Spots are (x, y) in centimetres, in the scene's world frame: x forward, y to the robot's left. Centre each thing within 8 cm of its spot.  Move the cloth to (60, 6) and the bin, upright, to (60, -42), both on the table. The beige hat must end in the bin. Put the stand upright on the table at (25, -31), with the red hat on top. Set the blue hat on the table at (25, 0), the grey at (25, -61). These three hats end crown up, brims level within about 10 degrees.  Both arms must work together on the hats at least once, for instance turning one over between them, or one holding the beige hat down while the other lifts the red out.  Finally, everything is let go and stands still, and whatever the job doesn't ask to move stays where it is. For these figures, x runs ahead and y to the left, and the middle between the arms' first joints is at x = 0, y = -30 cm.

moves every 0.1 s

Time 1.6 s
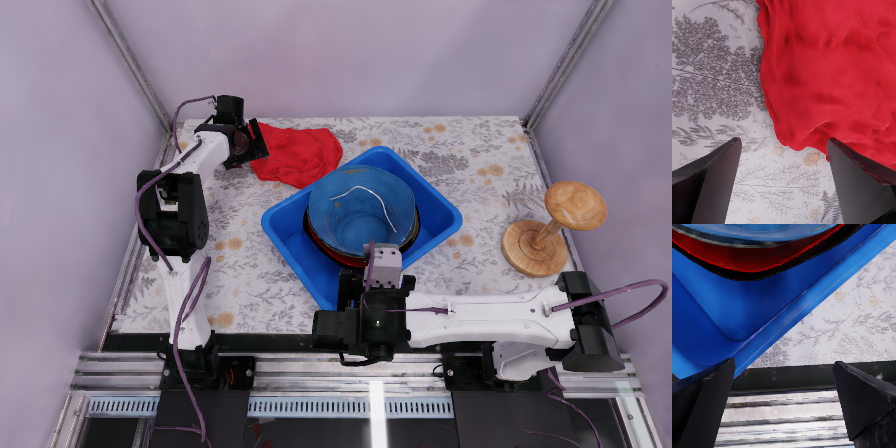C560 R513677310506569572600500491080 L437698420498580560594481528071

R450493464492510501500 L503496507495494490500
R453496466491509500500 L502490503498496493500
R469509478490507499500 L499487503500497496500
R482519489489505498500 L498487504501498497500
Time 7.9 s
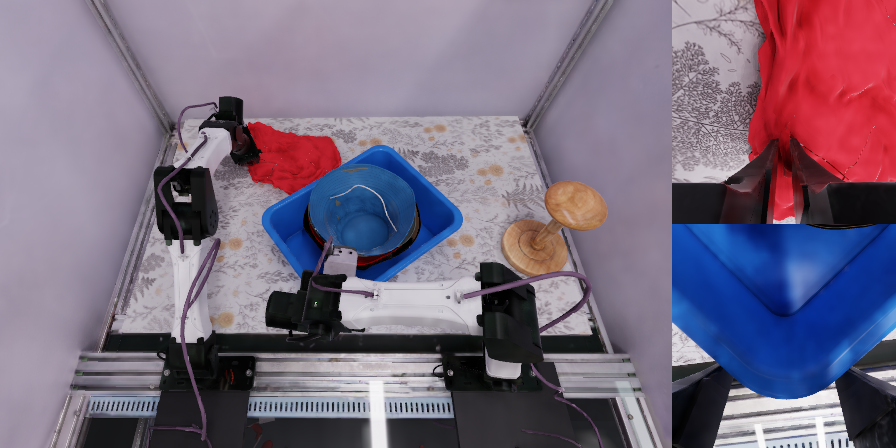C560 R497691311509583555599500484080 L436710429501584555591476534010

L501485505504500500492
L501488505504500500492
L501489505504500500492
L501489505504500500492
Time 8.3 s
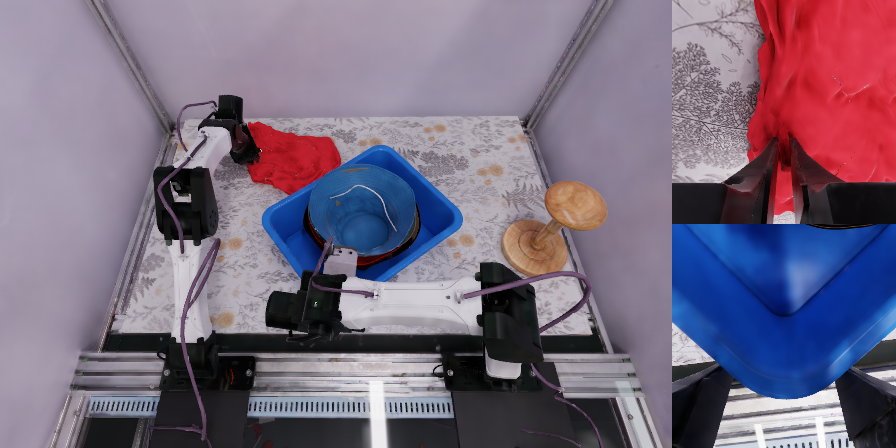C560 R497691311509583555599500484080 L435709429501584555591476534009

L501490505504500500492
L501490504503500499492
L501490504503500500492
L501491503
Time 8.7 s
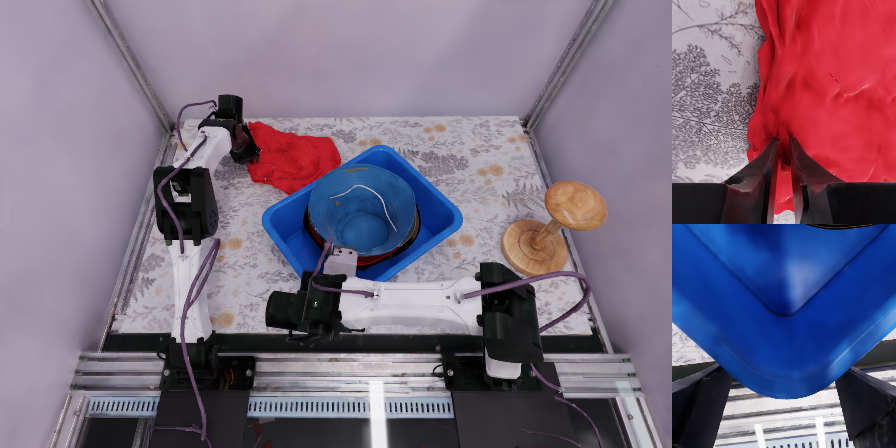C560 R497691311509583555599500484080 L435709430501583555591476534009

L501492503
L501494503
L501498501
hold
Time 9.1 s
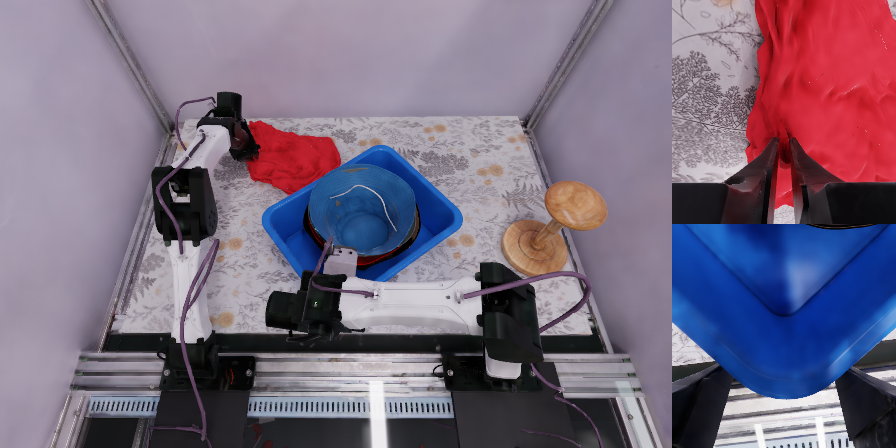C560 R497691311509583555599500484080 L435706430501582557591475533009

L501502500
L501502500
L501502500
L500502500
L500502500
L501502500
L501502500
L501502500
R502500504 L495502499
R504500509 L490502498
R508500519 L475502495
R513500530 L460502493
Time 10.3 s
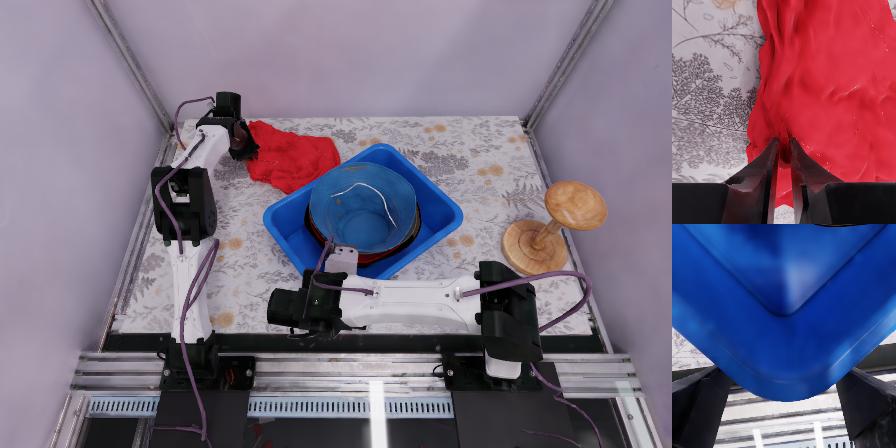C560 R499692313511583555599498484081 L434706431501582558591475533009

R514497537 L446503490
R513493540501499504500 L438503486
R509488539501498506500 L438501485
R504484539501497509500 L443500485
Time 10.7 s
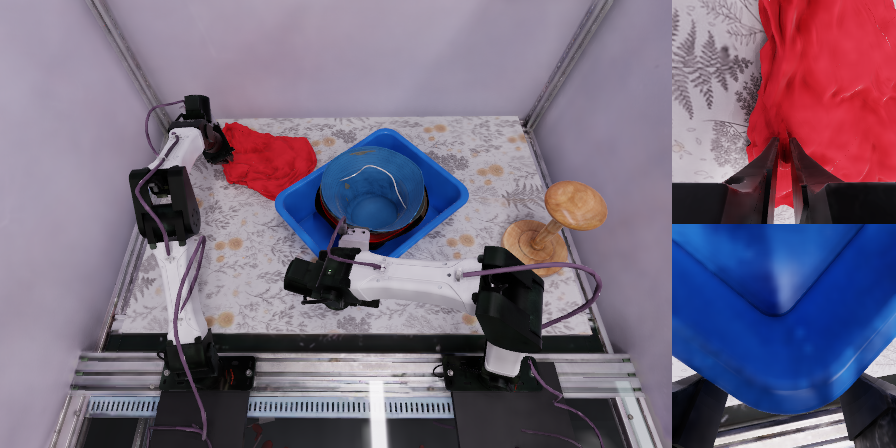C560 R508695325518582554598491481081 L415707429498582557590476537009

R501482539502496510500 L448500486500504499493
R499482540502496510500 L450501485500504498493
R498482540502496511500 L456502486499505498493
R496481541503496512500 L461502487499504498493
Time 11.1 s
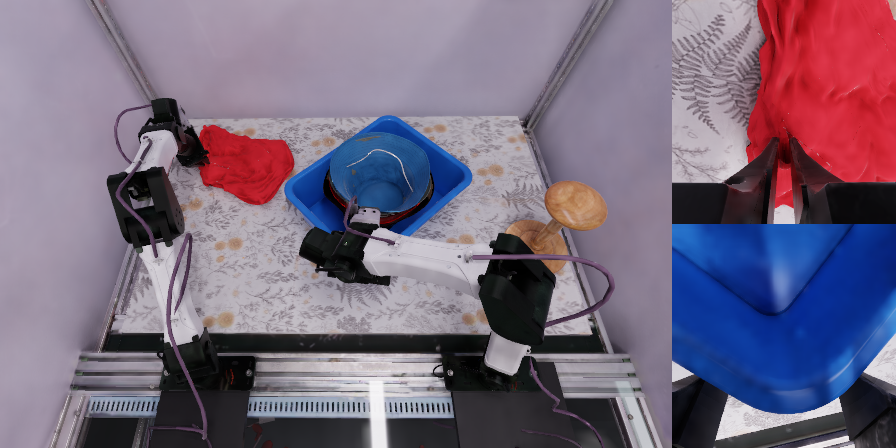C560 R514696337520583552597488480081 L398706426498581558590476537009

R496482542503495512500 L476502490499504499532
R495481542503495513500 L491502493499504498532
R494481543504495513500 L502505495498505498529
R492481544504495513500 L507505496498505497500
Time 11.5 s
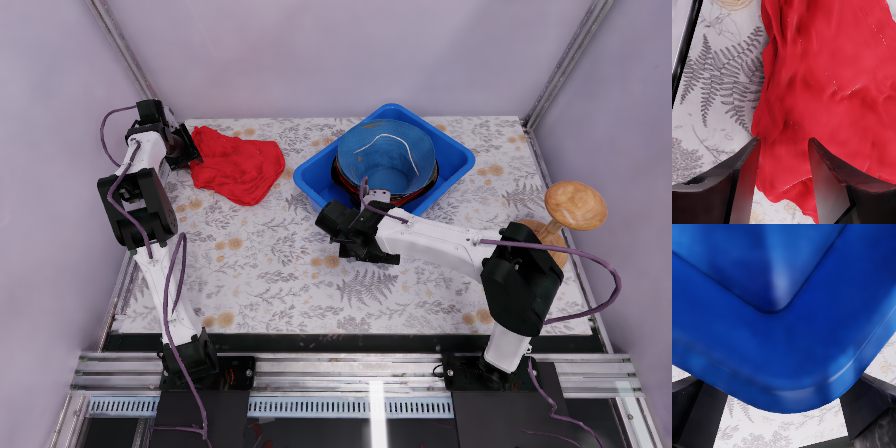C560 R521696348521583551597487480081 L393706425497581559590476536040

R491481545505495513500 L507501494498504497500
R490481547505495513500 L508497492498503497500
R489481548505495513500 L510480485498503497500
R486481551506495514500 L513463478498502498500
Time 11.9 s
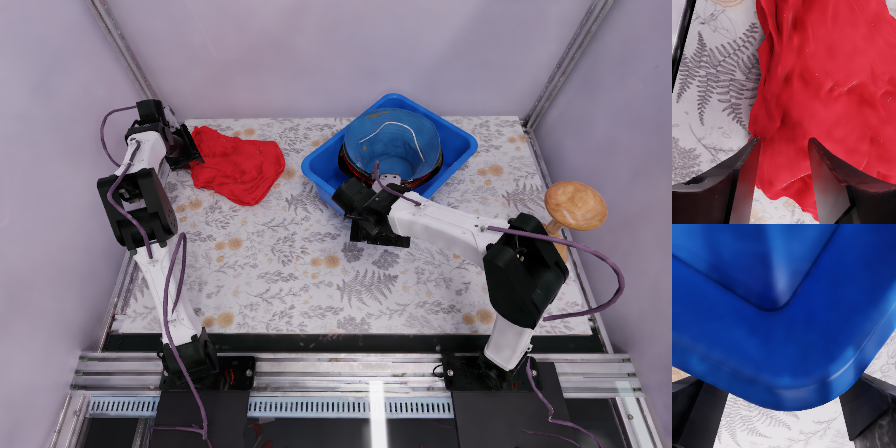C560 R527696357521584549597487481081 L393704424499581559591476535040

R482481545507495514500 L514444471501503500510
R478480540508495514500 L514433466504503503510
R475480532508495514500 L511431461510504508508
R472479528508495514500 L508435459513505513500
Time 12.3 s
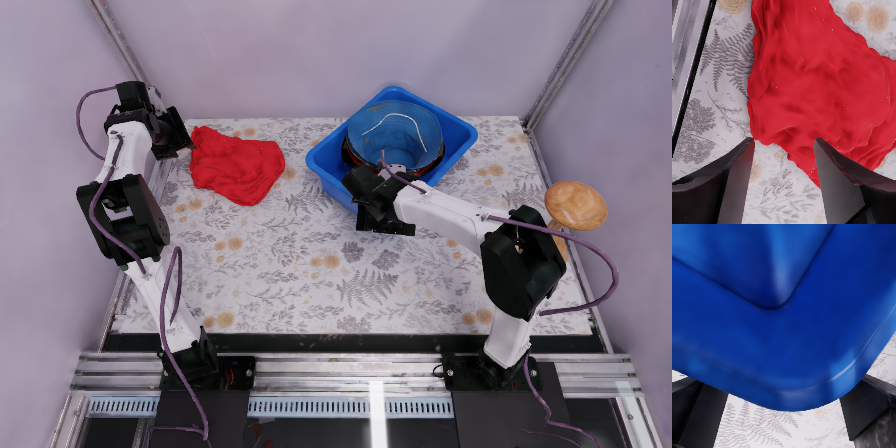C560 R530696363521585548597486481081 L395681415496575566592477531050

R469470520508496514500 L505437460518506518500
R468461513509496515500 L501433468523507522500
R467443510511502519500 L499436475524507522500
R468427508514509523500 L498440481523506522500
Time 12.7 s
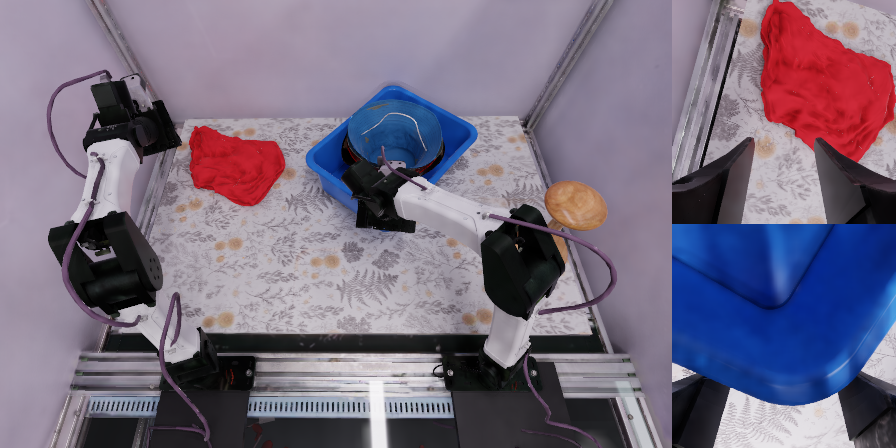C560 R529693364521585548597487480081 L396658403488558581597488522050

R474411513516520531460 L497458489517505517500
R482402517518528537460 L497478494511504513500
R501407531515536544465 L498498500505502508500
R515409552515542552491 L498512501500501504500
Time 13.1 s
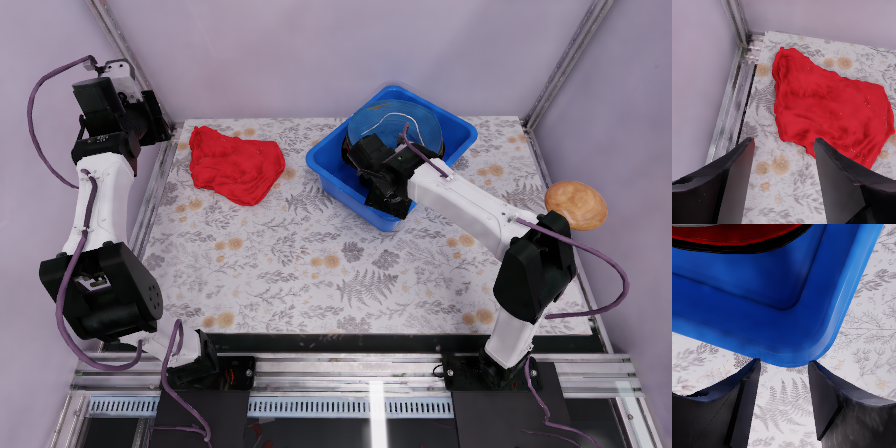C560 R531676369517585550588509454038 L396645400485543589598498518050

R531421557508543557495 L499516502
R531433551503539559500 L500515502
R517442543502531556500 L500515502
R505448540503525553500 L500515502
